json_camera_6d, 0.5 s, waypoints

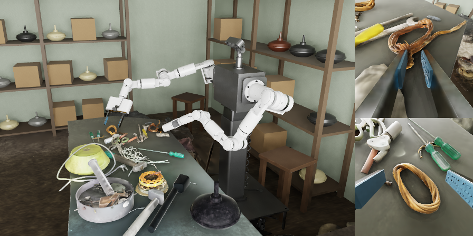R -421 38 2128, -27 89 -36, -95 -17 26, 94. L -106 74 2145, -69 29 66, 61 -27 75, 21. Camera 821, 0 -94 -34
{"right": {"position": [-0.421, 0.038, 2.128], "rotation": [-0.172, -0.416, -0.893, -0.948, -0.175, 0.264], "gripper": 0.094}, "left": {"position": [-0.106, 0.074, 2.145], "rotation": [-0.397, -0.918, -0.013, 0.605, -0.272, 0.748], "gripper": 0.021}}

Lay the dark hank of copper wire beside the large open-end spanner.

{"right": {"position": [-0.421, 0.039, 2.128], "rotation": [-0.172, -0.416, -0.893, -0.949, -0.175, 0.264], "gripper": 0.094}, "left": {"position": [-0.103, 0.071, 2.143], "rotation": [-0.502, -0.860, 0.092, 0.605, -0.273, 0.748], "gripper": 0.020}}
